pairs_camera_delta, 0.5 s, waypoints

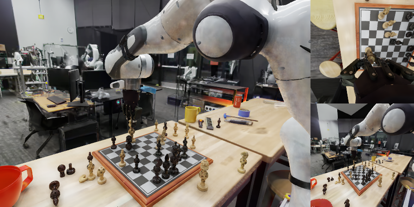R -110 95 786, -2 97 22, 67 18 -72, 27. Camera 418, 5 -97 -25

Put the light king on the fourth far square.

position x=-9 y=+12 z=+9 rotation rx=+1.1 ry=+0.5 rz=+1.4 grip=-27
